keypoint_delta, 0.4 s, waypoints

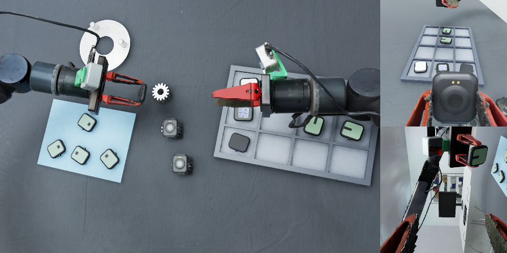R -75 630 143, -100 -1 2, -1 100 1, 54. L -254 684 179, 94 30 -15, -16 -2 -99, 36. Camera 852, -21 97 15, 98 21 0

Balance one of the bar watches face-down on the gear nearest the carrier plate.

R525501498498508504500499503 L527467527424611514429607487
